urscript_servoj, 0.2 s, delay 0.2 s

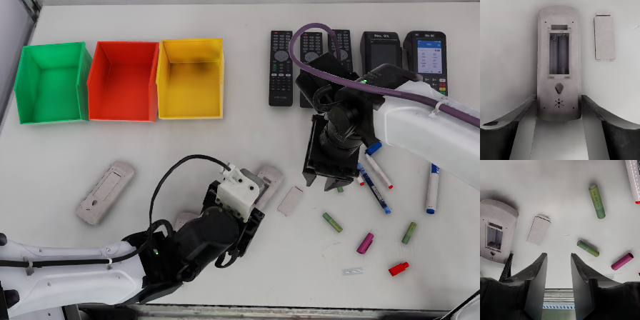R joints 34 100 73 -55 0 45, 253 -107 76, 12 7 -99, -19 -98 -9, 27. L joints -63 88 24 27 -23 -16, 203 32 21, 68 -47 -56, -57 -82 -1, 49. Camera 1 3 703, 42 4 -91, 2 -100 -4
servoj([0.5931, 1.7424, 1.2666, -0.9622, 0.0025, 0.7887]) # right
rq_move(175) # right
servoj([-1.0987, 1.5445, 0.4117, 0.4643, -0.4046, -0.2812]) # left
rq_move(111) # left

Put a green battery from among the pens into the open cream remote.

servoj([0.5078, 1.6910, 1.1361, -0.8295, 0.0269, 0.2654]) # right
rq_move(190) # right
rq_move(168) # left
